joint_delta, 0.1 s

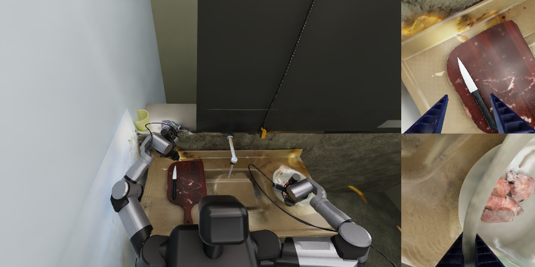R joints -81 -119 90 -114 -88 60 -123, 287 -538 208, 20 -19 -96, 76 -58 28, 12. L joints -87 59 -43 -76 81 95 76, 524 199 333, 34 -15 -93, -41 -91 0, 59. Camera -76 64 1216, 68 -4 -73, -3 -100 3

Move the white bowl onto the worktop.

R509511516507511474506488 L500500500500500500500501
